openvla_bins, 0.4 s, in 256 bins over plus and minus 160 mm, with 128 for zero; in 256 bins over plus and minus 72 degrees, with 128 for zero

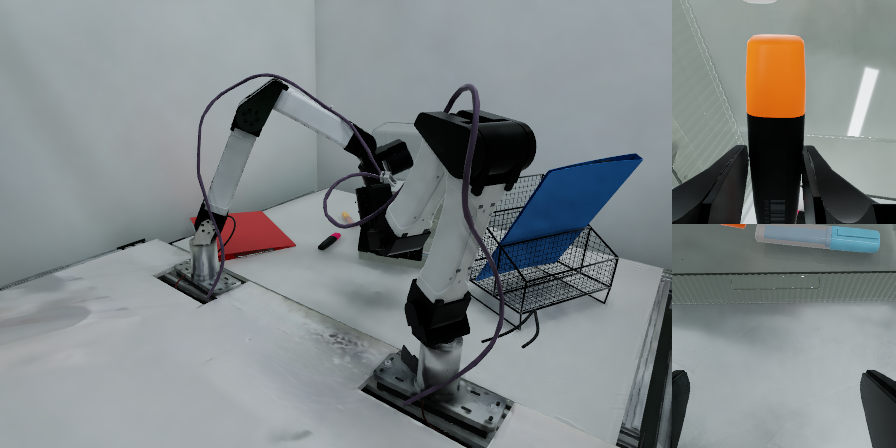R 133 47 982, 35 -7 93, 93 13 -34, 83. L 120 10 1154, 36 79 49, -52 61 -60, 24. Camera 516, 0 -93 -37

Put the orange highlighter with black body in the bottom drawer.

128 128 128 128 128 128 237 131 145 136 127 128 128 24
